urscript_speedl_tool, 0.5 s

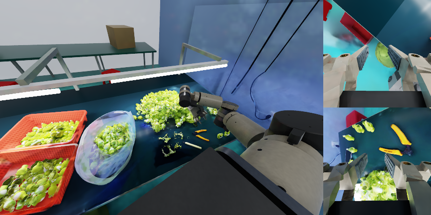R 328 567 504, 58 81 1, -75 54 -39, 38. L -823 510 -216, -26 96 -2, 43 14 89, 42. Base. Head -31 43. Camera 678, 3 67 74, 100 -5 0

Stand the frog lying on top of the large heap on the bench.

speedl(in_tool([-0.072, 0.045, -0.043, -0.03, -0.20, -1.33]), a=5) # right
rq_move(129) # right
speedl(in_tool([0.000, 0.001, 0.000, 0.00, 0.00, 0.00]), a=5) # left
rq_move(110) # left
set_base([0.000, 0.000, 0.000])
set_head([0.00, 0.00])
